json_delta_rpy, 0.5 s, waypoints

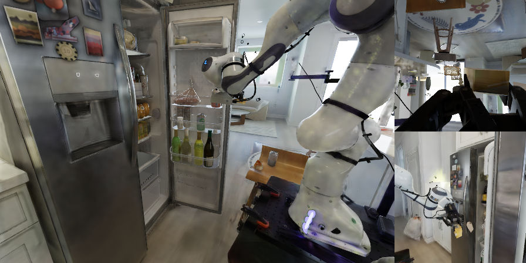R 438 -290 1154, -14 -86 -50, 99 -16 1, 37. Camera 80 633 1254, 55 -78 -30, -81 -58 2

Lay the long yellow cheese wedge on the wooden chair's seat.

{"arm": {"position": {"x": -116.6, "y": -99.6, "z": -158.9}, "rotation": {"roll": 2.1, "pitch": -1.0, "yaw": -8.8}, "grip": 0.00}}
